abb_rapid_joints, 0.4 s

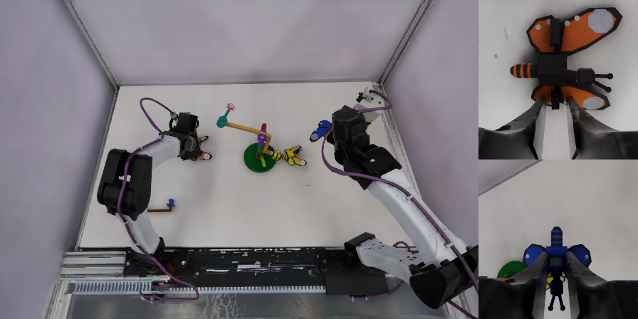R joints 25 62 62 -30 37 36, 327 -244 281, 88 -24 -41, -36 -89 -27, 20. L joints -16 105 62 -17 -10 -26, 389 211 29, 50 3 -86, 21 -97 9, 21. Camera -150 17 968, 48 2 -88, -1 -100 -3
T_ROB_R: MoveAbsJ [25.1,62.4,62.0,-29.7,36.7,35.9], vmax, fine, tool0;
T_ROB_R: g_MoveTo 20.5;
T_ROB_L: MoveAbsJ [-15.7,104.8,61.9,-17.5,-9.7,-26.1], vmax, fine, tool0;
T_ROB_L: g_MoveTo 20.7;

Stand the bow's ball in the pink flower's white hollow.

T_ROB_R: g_MoveTo 0.0;
T_ROB_L: MoveAbsJ [-14.8,98.6,61.2,-24.7,-8.5,-25.8], vmax, fine, tool0;
T_ROB_L: g_MoveTo 27.5;
